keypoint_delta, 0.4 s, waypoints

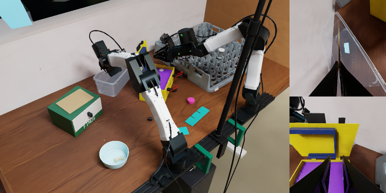R 61 688 1116, -89 36 29, 31 0 95, 25. L -163 745 1097, 8 63 77, 53 63 -57, 3. Camera 881, 0 66 75, 100 0 0

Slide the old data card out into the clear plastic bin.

R500500501499500494501500503 L496513494491502500495508494
